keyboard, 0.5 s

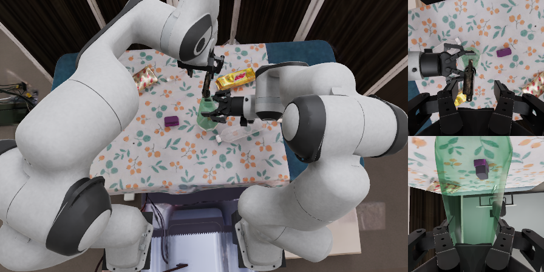R 4 915 478, -94 30 16, -18 -4 -98, 56. L -13 692 476, 0 100 0, -99 0 16, 53. Camera 1077, 0 93 36, 100 1 0

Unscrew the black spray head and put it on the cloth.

R> f2 x40 L> d6 f1 w1 e2
